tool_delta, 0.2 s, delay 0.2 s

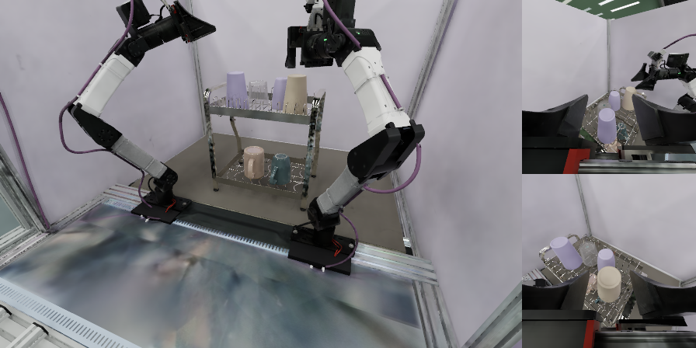R 122 73 803, -29 9 95, 96 -2 29, 85. L -162 -17 858, 89 -35 28, 30 0 -95, 91. Camera 584, 0 51 86, 100 0 0

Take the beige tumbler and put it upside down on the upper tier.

R519501459499494500507 L500500500500500500501
